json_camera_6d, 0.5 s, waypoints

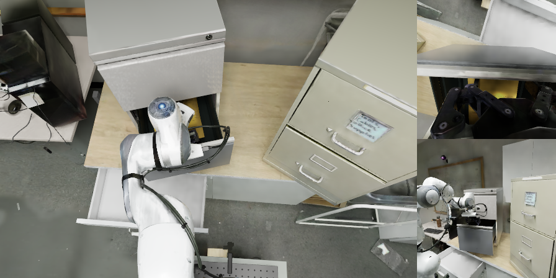R -107 27 1037, 3 31 95, -97 23 -4, 88. Camera 1299, -1 -37 -93
{"arm": {"position": [-0.107, 0.027, 1.037], "rotation": [0.232, 0.923, -0.305, -0.972, 0.230, -0.045], "gripper": 0.088}}

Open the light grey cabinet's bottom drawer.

{"arm": {"position": [-0.091, 0.114, 1.012], "rotation": [0.221, 0.919, -0.326, -0.975, 0.210, -0.070], "gripper": 0.088}}
